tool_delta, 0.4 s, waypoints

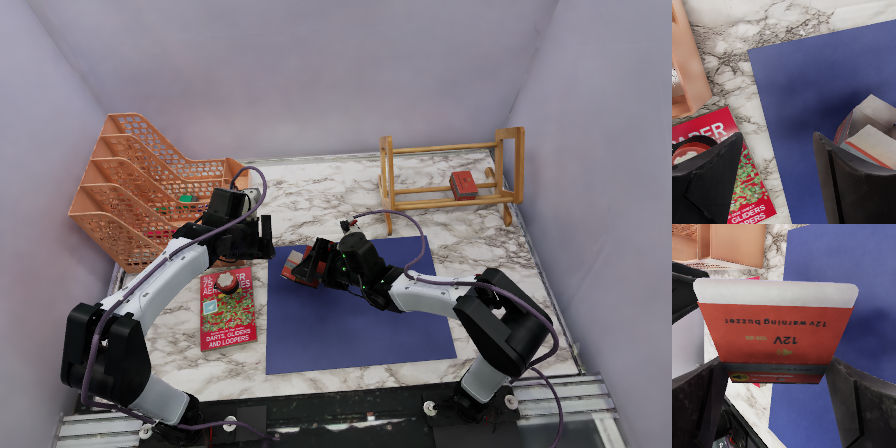R -75 829 424, -70 48 53, 64 75 18, 82. L -198 805 474, 25 80 55, 97 -21 -13, 62. Camera 934, -1 83 56, 100 2 0

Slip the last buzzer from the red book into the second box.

R514518519493529456488 L469428481519454509508
